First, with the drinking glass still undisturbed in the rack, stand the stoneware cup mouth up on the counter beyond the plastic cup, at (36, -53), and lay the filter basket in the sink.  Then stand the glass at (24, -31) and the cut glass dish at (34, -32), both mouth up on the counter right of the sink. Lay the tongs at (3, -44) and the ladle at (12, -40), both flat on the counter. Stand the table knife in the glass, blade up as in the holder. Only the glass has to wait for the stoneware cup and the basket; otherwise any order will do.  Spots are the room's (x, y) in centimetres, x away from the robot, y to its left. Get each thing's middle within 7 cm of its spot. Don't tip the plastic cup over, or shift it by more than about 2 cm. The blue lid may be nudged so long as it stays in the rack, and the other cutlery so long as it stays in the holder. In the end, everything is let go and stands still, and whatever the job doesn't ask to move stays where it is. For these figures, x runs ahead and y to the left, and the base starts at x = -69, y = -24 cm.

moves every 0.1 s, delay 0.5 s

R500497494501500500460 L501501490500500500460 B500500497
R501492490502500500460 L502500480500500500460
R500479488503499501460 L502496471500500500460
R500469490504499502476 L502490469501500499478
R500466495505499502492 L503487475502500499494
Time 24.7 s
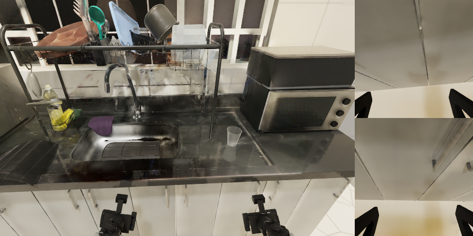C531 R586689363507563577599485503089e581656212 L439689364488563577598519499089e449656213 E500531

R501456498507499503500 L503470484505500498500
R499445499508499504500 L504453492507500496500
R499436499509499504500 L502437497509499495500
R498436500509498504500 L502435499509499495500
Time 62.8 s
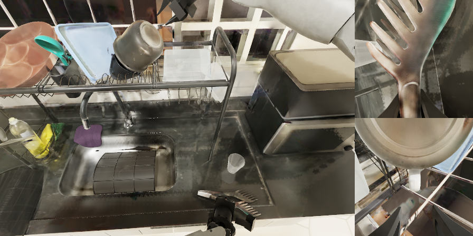C548 R490557409429567521434426512035e598541317 L553692310536564568486576436021e442654215 E500549

L499498501
L499498501
L499499501
hold
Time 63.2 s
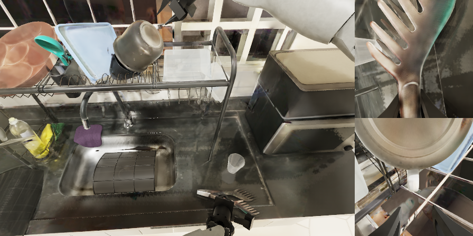C548 R489557409429567521434426512035e598541317 L552693311535564569486576437021e442654215 E500549

R500498500 L500498501
L500498500
hold
hold
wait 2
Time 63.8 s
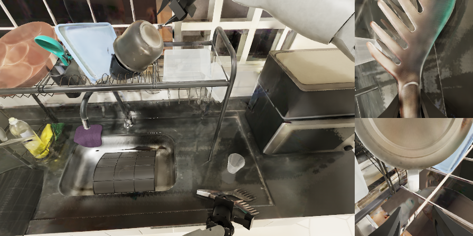C548 R489557409429567521434426512035e598542317 L552693312535564569486576437021e442654215 E500549

hold
R498500500 L500499500500500501514
R497502501 L500498500500500501510
R493506502 L498498498500502501508
R491510502 L496497497501504503500
R489511503 L493497493501509506500e488496499
R489512503 L490495490500513508500e481494502
R489512504 L485491490500512507500
R489511503 L481489491500512507500
R490509503 L475481498500509505500
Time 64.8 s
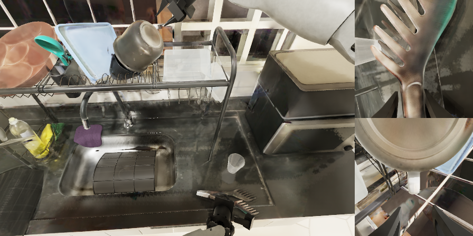C548 R488559409429567521434426512035e597542317 L552694311535564568485576437029e441654216 E500549

R491508503 L472474503499507503500
R493506502 L478478503499504501500
R496504501 L481480504500503501500
R498502501 L484484501
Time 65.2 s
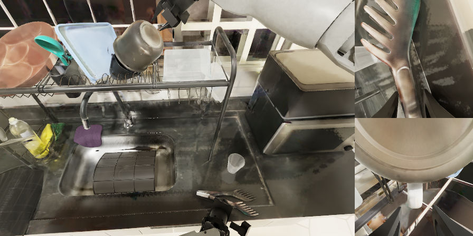C548 R484563411429567521434426512035e593544318 L549692307540568562468573440029e434652217 E500549

R499501502 L486484501499502500500
R499501502 L488486502
L488489503499501501500
L493492501
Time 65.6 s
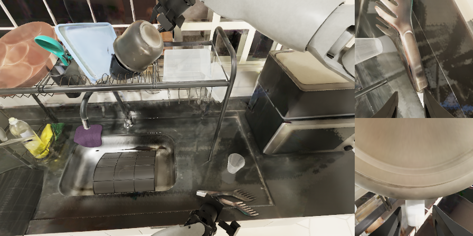C548 R481566411429567521434426512035e590545319 L540685307542570558460572443029e423648221 E500549

L494493500
L494493500500502500500
L494493501
L493493502
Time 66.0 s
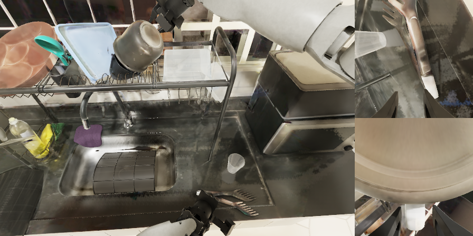C548 R480566412429567521434426512035e589546319 L535679308544570556459571443029e418646222 E500549

L494492501
L497494500
L498497500
hold
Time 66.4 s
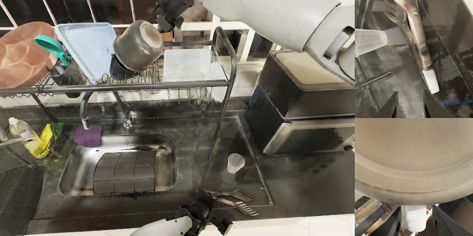C548 R480567412429567521434426512035e589546319 L533677307545571555458571443029e416645222 E500549

hold
L499498500
L499498501
L499498500
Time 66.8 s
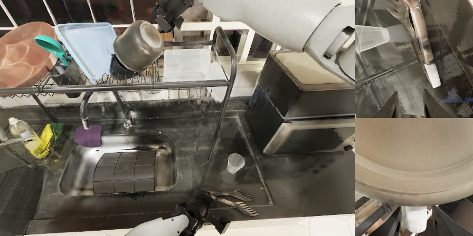C548 R480567412429567521434426512035e589546319 L531675308545570555458571443029e414644222 E500549

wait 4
R500498500500500500465 L497497501498499498500
R500499500500500500465 L494495501497497495500
R500499500500500500480 L489491502495493491500
R499498500500500500492 L486491499492490488500
R500498500500500500492 L483490499492489486500
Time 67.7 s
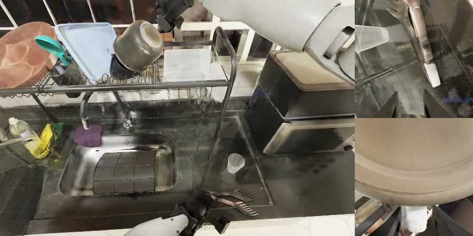C548 R480567412429567521434426512035e589546319 L531675308545571555458571443029e413644222 E500549

R499498500500500500492 L483490499492489486500
R499498500 L482491498491489486500
L483490498491489486500
R500496499 L484490498492489486500
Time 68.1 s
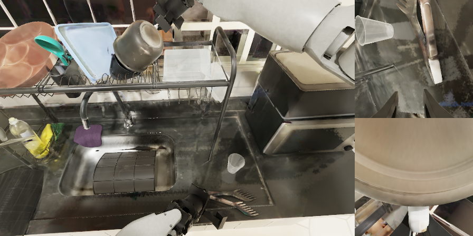C548 R480567412429567521434426512009e589546319 L528672310548569554468571437029e412643219 E500549

R500494499 L484490498492489486500
R502491500 L484491498491489486500
R503487500 L485489499491489485500
R504484499 L486489499491489485500
